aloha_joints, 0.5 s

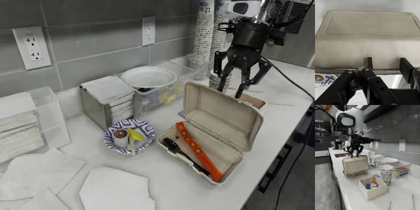R joints -19 -13 17 -137 27 124 -96, 473 51 196, 4 32 -95, -98 21 3, 46. Camera 405 528 422, 44 -72 -53, -84 -54 4
[-0.338, -0.219, 0.297, -2.388, 0.474, 2.165, -1.680, 0.53]

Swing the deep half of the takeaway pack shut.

[-0.267, -0.018, 0.544, -2.256, 0.064, 2.273, -1.099, 0.53]
